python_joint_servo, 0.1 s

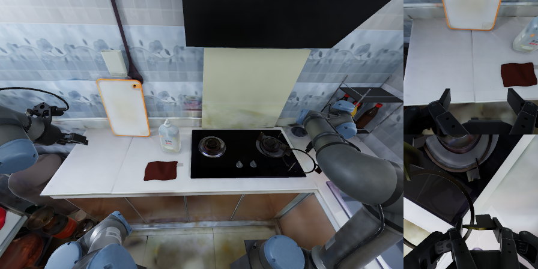R joints -114 -108 -88 -74 90 -60, 496 -761 348, 0 0 -100, 56 -83 0, 50. L joints -46 -54 -111 -86 69 41, 374 433 559, 47 -5 -88, -4 -100 3, 88. Camera -71 -68 1054, 70 -4 -71, -4 -100 2
right.servo_j([-1.998, -1.882, -1.534, -1.297, 1.578, -1.042])
right.gripper.move(0.050)
left.servo_j([-0.803, -0.937, -1.943, -1.494, 1.210, 0.723])
left.gripper.move(0.088)

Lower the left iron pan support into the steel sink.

right.servo_j([-2.120, -1.962, -1.425, -1.329, 1.576, -1.305])
right.gripper.move(0.010)
